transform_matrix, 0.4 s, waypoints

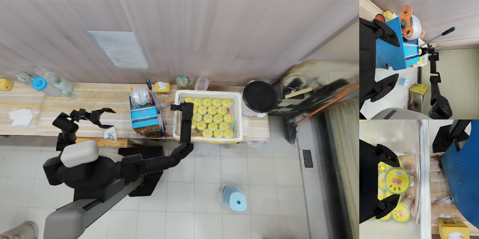R 411 -590 206, 0 0 -100, 99 -12 0, 85. L 346 -61 430, -10 -94 -31, -99 11 0, 92. Camera 90 -529 1456, 22 0 -98, -5 -100 -1
right matrix: 0.117 0.993 -0.003 0.411 0.993 -0.117 0.004 -0.590 0.004 -0.004 -1.000 0.206; gripper: 0.085
left matrix: -0.033 -0.994 -0.101 0.346 -0.312 0.106 -0.944 -0.061 0.950 0.000 -0.314 0.430; gripper: 0.092

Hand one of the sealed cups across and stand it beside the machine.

right matrix: 0.120 0.993 0.006 0.413 0.993 -0.120 0.004 -0.591 0.004 0.005 -1.000 0.258; gripper: 0.068
left matrix: -0.032 -0.994 -0.102 0.372 -0.305 0.107 -0.946 -0.069 0.952 0.001 -0.307 0.467
